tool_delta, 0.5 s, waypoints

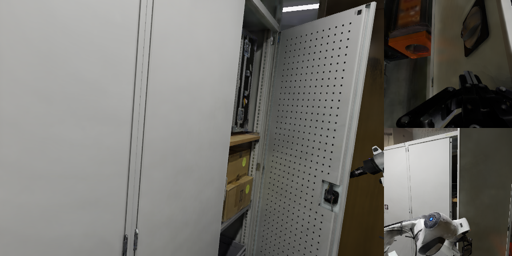R 814 302 1241, -48 64 61, -79 -1 -61, 0. Camera 652, 1 9 100, 100 -9 0

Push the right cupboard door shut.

R476612527479495485499
